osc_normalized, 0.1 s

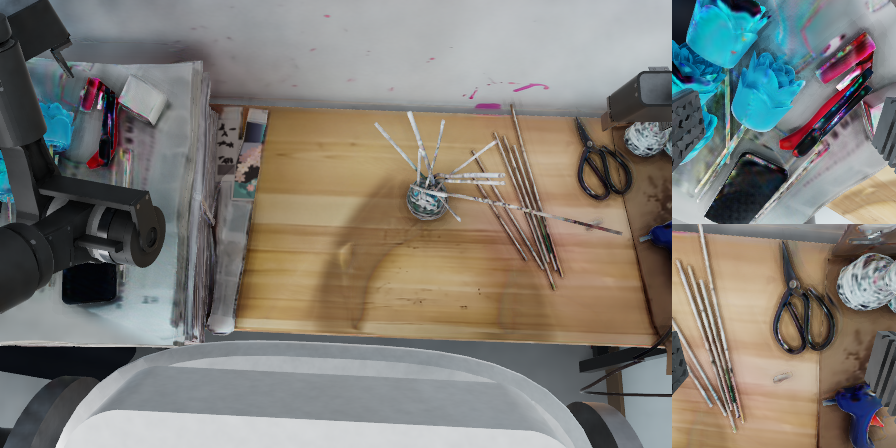R 506 -416 181, 17 7 -98, 9 -99 -5, 80. L 473 412 275, -2 -1 -100, 60 -80 -1, 80. Camera 62 -3 1022, 30 1 -95, 5 -100 0

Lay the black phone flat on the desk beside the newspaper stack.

[0.016, 0.037, -0.097, 0.039, -0.100, 0.052, -1.00, -0.067, -0.049, -0.035, -0.035, 0.033, -0.093, -1.00]
